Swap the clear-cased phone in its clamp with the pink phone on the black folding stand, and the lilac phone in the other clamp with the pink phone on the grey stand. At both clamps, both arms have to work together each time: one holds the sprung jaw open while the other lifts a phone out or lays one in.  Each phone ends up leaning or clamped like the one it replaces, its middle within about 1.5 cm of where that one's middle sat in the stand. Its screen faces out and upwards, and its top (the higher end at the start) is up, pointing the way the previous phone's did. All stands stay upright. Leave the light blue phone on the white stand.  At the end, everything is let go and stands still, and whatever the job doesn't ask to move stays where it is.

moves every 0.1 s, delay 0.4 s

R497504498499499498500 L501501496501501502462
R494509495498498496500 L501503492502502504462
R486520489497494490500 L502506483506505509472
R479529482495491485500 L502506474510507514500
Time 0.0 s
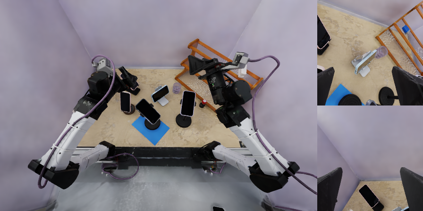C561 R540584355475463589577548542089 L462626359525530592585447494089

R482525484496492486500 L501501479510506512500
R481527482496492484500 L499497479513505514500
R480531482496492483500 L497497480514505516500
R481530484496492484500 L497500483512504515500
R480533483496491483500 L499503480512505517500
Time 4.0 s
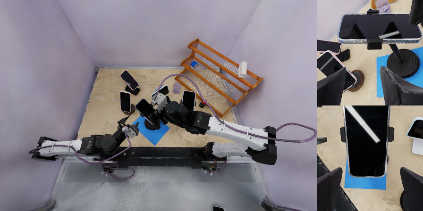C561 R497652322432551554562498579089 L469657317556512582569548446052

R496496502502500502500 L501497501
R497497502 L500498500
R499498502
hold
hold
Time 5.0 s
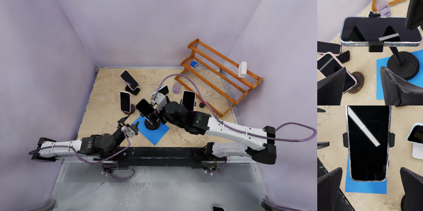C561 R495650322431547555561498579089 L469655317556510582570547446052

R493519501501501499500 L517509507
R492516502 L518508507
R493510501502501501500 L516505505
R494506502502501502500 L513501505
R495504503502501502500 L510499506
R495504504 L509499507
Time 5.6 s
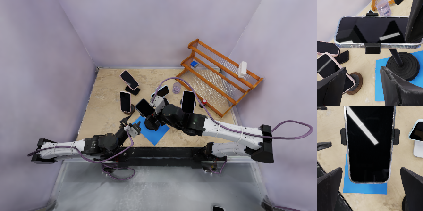C561 R494656322433549555562496578089 L472658319555511583570547447052

R495506504 L510501507
R497505503 L509501505
R498505503 L508501505
R498504503 L508501505
R498502503 L506500504
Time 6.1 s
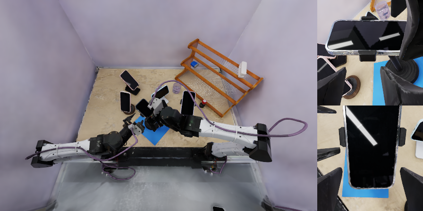C561 R492660323433548557562495578089 L475659321555510583571547447052

R499501503 L505501502
R500500502 L504501500
R500500502 L503500500
L502501501
L502502501
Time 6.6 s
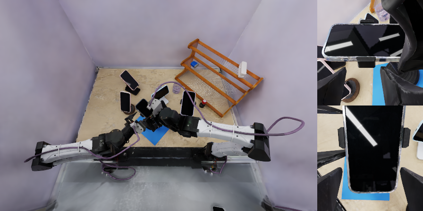C561 R491662323433547557562495578089 L477659323556510582570547446052

L502502501
hold
hold
hold
hold
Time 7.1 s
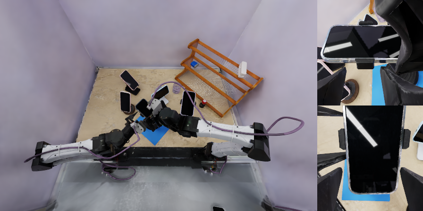C561 R491662323432547557562495578089 L478659323556510582570547446052

hold
R500500500500500500460 L499500500499500500460
R500500500500500500460 L500500500499500500460
R500500499500499500460 L500500500499500500460
R499500498499499501460 L500500499499500500474
R499500498499499501460 L500499499499500500474
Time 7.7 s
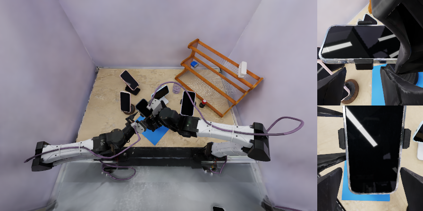C561 R491662323433547557563495578079 L478660323556511582570547446041

R499500498499499501460 L500499499499500500474
R499500498
hold
hold
hold
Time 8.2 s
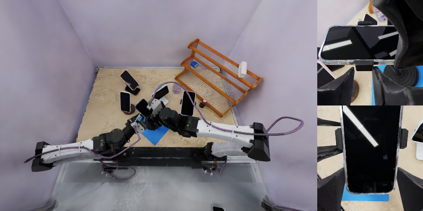C561 R491662324433547558563494578076 L478660323556511582570547446026

R501499500 L498499497
R503500502 L495499494
R504500504 L493500492
R506500506 L491500489
R509500508 L491500490
R511501511501503498490 L492500490
R511501511501504498490 L495500493
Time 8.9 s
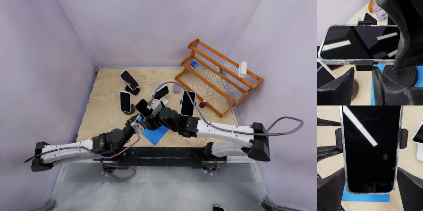C561 R490662323432546557562496578076 L477660322556511582570546446026

R511501512502505497490 L497500496
R512499511498503500490 L498499498
R513498511494500503490
R514496510489497507490
R514495509486496509490
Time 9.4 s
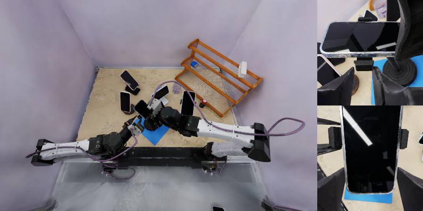C561 R490662322428546552558499581076 L475660319555512582571546446026

R514494509485496510490
R513494508485497510490
R510495507490500506490 L503500503
R507497507495503503490 L506500506
R504498506498506501490 L510499512
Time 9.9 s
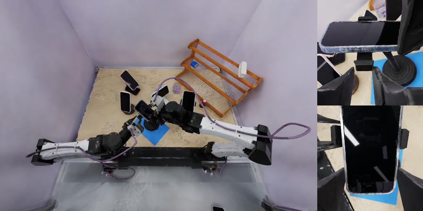C561 R491660322419545538548515586076 L474660319556511582570546446026

R502498503499506500490 L515499517
R500498501500506500490 L517499519
R499499499500506499490 L518499519
R500496501502507499490 L515499514
R501493500503507499490 L512499511
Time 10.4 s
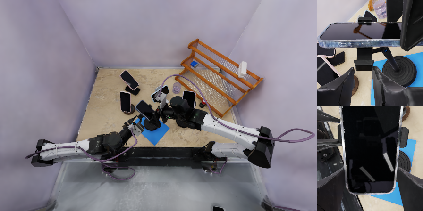C561 R492660322415544530543525587076 L475660320556512582570546446026

R505484499506508500490 L508499506502502501490
R507474496508508501490 L506499505
R515469495512510499490 L505499504
R522465497516512498490 L505500504
R519468502514511499490 L504500504
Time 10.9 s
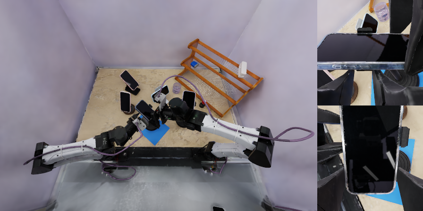C561 R491660321417544535548523585076 L480660326555512583571546446026

R514472509512509501490 L504500504
R508478513508508502490 L503500503501501500526
R504481512507506502490 L502500501500501500526
R502480510506505503490 L501500500500501499525
R501479509506504503490
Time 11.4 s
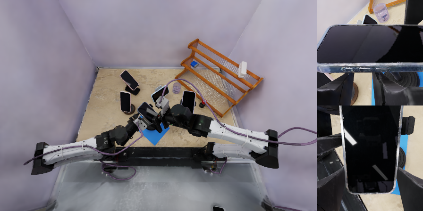C561 R496656316421545543553513584076 L481659326556512582570546446026

R500479508505503504490 L498498501
R499479506504502504490 L497499501
R498481503503501504490 L497499501
R498487502502501504490 L495499497
R499494500 L494499493
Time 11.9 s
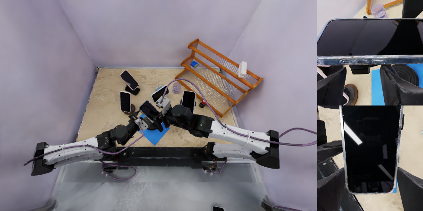C561 R497656318424545547556510582076 L482660326558512581568547444051

L488495485
R498502499 L482494479498498502500
R498502499 L477493476493496504500
R498502499 L473490479488492505500
R498502499 L466483486483489506538
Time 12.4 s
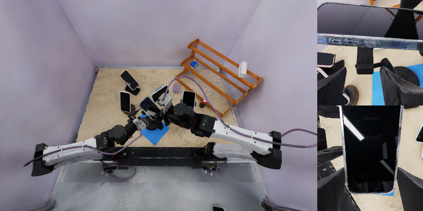C561 R497651320424541550558509581076 L480657325558508581570545445051

R498502499 L458482491480487506538
R498503499 L453484499482486507528
R499503499 L451489505485487509500
R500504499 L457496507488489510500
R500505499 L462494511491490507500
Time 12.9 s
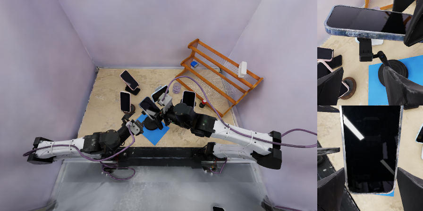C561 R497650320423540550558509581076 L476649317559515580571539441073

R500505499 L468488512493492503500
R500505499 L471481515494491500500
R500505499 L473475518495491498500
R500504499 L478473519496492498500
R500503499 L482475521495493498500
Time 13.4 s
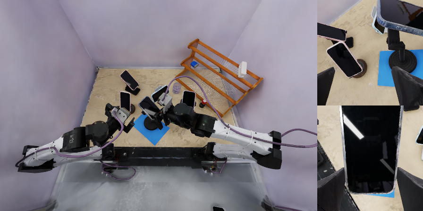C561 R497650320423539550558509581076 L459640321543528586581531450088

R500502499 L492485514495498500500
R497499496500500498490 L495483515495498498500
R494497493 L495480518496496497500
R492493492500500497490 L490473523496492495500
R487484490501503495490 L486469529495488495500
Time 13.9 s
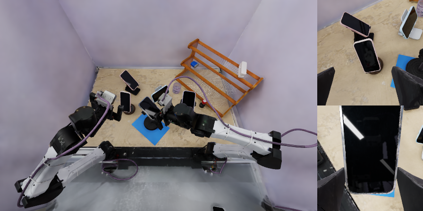C561 R497650320423540550558509581076 L445630331523528593592524470088

R483474489502506494490 L488470530495488495500
R479467487503508494490 L490471529494487494500
R477471488502509493490 L492474527494487494500
R477478492502510491490 L492475525494486495500
R477484494502510490490 L491477523494486495500
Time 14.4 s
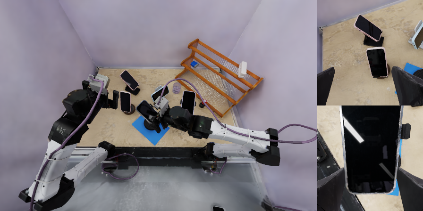C561 R491650314423544547555507583076 L440620341512531594596520481088

R474491496503508489490 L489482516495487497500
R472495498503507489490 L488487510495488497500
R471496501503506489490 L489492504496489498500
R469501505503504490490 L491494498497492498500
R470505508503503491490 L492494496499494499500
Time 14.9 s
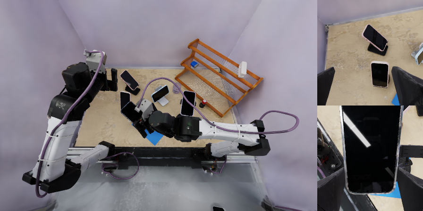C561 R478641307427546549557503582076 L440611352504535594599514491088

R470508510503502491490 L493497495499495499500
R470510514503502493490 L494498495499496500500
R469511517504501494490 L495497496499496499500
R470512520504501496490 L495497496499496499500
R481505517504500497490 L496497497499497499500
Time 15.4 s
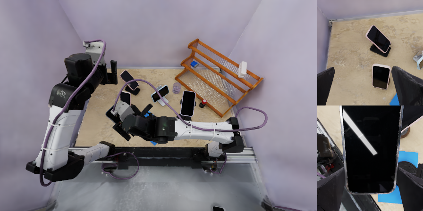C561 R459644305432553550558497582076 L439609356497539592599513497088

R481505520503500498490 L497499498
R479506524 L499501499
R472507527503500501490
R471516529502499500490
R474523528501499498490
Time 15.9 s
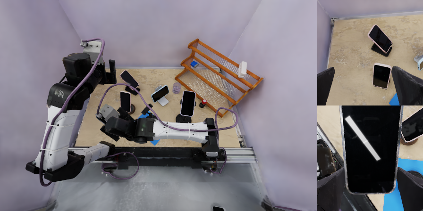C561 R447652306434556550557494582076 L437608355495539592599512500088

R476523527
R481523526500499498490
R485524524499499498490
R487526524497499497490
R491514520
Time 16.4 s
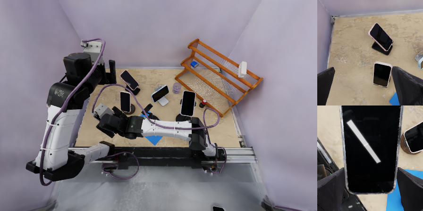C561 R436664314436559549556493583076 L437608355494540591599512501088

R495517517497500497490
R500522513495500496490
R501524511493501496490
R509531506491502492490
R516535502489503489490
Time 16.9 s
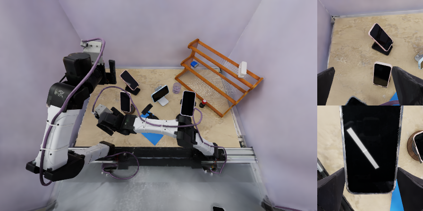C561 R431679319438564545555494583076 L437608355494540591599512501088

R520528500490503489490
R522526497491503489490
R521523497492503490490
R521522499494503490490
R521527500495502489490
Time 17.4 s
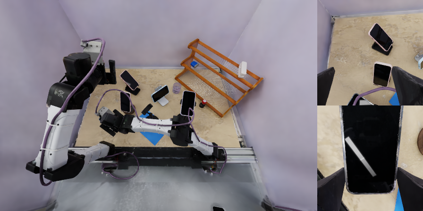C561 R433692318444573539555498584076 L437608355494540591599512501088

R522531502496502489490
R521531503497501489490
R520527503497501490490
R516520505498502493490
R514515506499502494490
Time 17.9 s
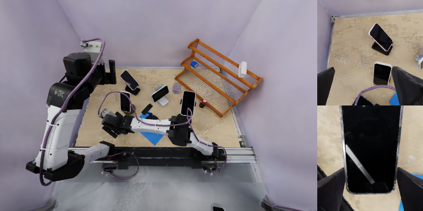C561 R434696316447577535555500583076 L437608355494540591599512501088

R513513507499502495490
R511512507499502495490
R511513507499502495490
R511512507499502495490
R511511507499502495490
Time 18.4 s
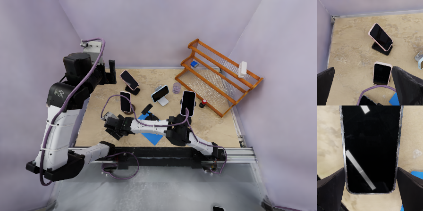C561 R438704315452581533555499583076 L437608355494540591599512501088

R511508507499502496490
R511507507500502496490
R511506507500502496490
R511505507500502496490
R510503507500502496490
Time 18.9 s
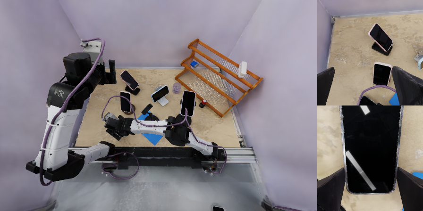C561 R438705315452581533555499583076 L437608355494540592599512501088

R509503506500501496490
R508502503500501496490
R506502500
R503500499
hold
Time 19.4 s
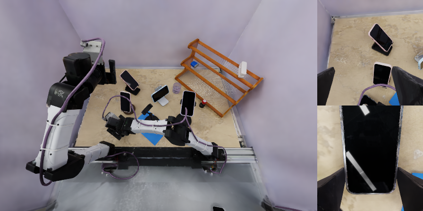C561 R439707316453582533556498583076 L437608355494540592599512501088

R498498499
R497498500
R497498500
R497497502
R496496502
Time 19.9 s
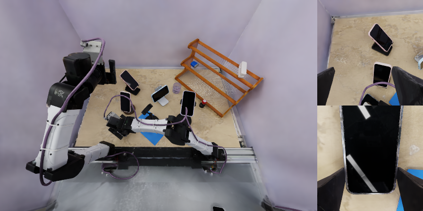C561 R441708317457584533556497582076 L437608355494540592599512501088

R496496502
R497496501
hold
hold
hold
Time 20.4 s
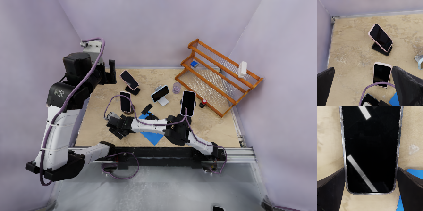C561 R441708317457584533557496582076 L437608355494540592599512501088

R500502500
R500505500499499501490
R501509500
R501513499499499502490
R501515497
R501512497
R499506498
R499504498
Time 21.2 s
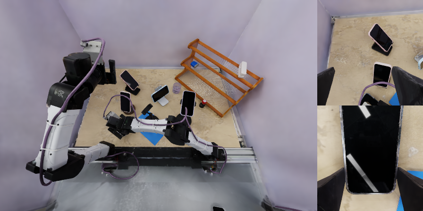C561 R440708317456583534557497582076 L437608355494540592599512501088

R500505498498499501514
R502505497498499500514
R502504497498499500514
R503505497
R505506497
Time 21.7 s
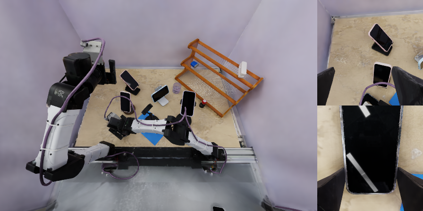C561 R440710317455583534557497582076 L437608355494540592599512501088

R505504497
R505503498
R505503498
R505503498
R506498497
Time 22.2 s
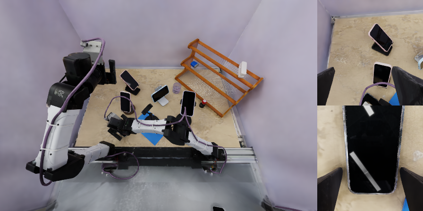C561 R439710317453582533557498582088 L437608355494540592599512501088

R507493496
R510481496501499498500
R512469496503499497500
R509457502509498496500
R502445510516497497500
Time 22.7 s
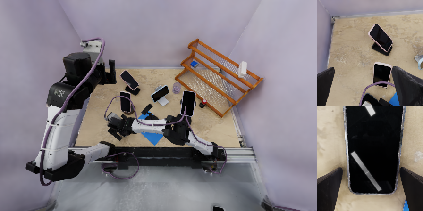C561 R439710317453582533556499583088 L437608355494540592599512501088

R496436521524496498500
R491429525529494498500
R491426525531494499500
R493424525531494499500
R496436520526496500500
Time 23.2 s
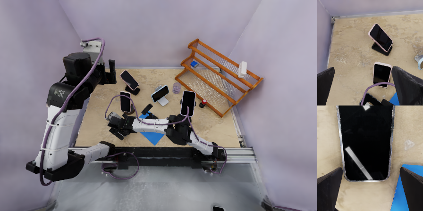C561 R444706318458584535555492583088 L437608355494540592599512501088

R498434518525497501500
R498429517525498502500
R496429515523498504500
R499424512523499506500
R502420511522500508500
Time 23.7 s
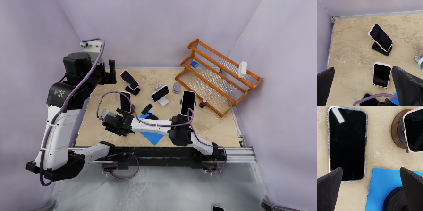C561 R443690326459573555546465582088 L437608355494540592599512501088

R506422509521501508500
R514426506519502507500
R520432503517503506500
R523440501514503505500
R526442498512504506500
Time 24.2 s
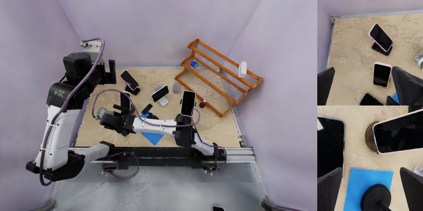C561 R444676330457562566542449575088 L437608355494540592599512501088

R528442496509506508500
R529445495508507509500
R532447492505507510500
R536452491503508510500
R538457490500509509500
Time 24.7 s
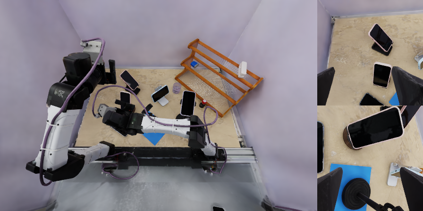C561 R452659331456552573543441568088 L437608355494540592599512501088

R540461489498510509500 L501504503500498500500
R543465488496511509500 L502508506501497500500
R543470487495510508500 L503511508501496500500
R546473486493511508500 L504520517502490499500
R547474486492511508500 L506524524503486498500
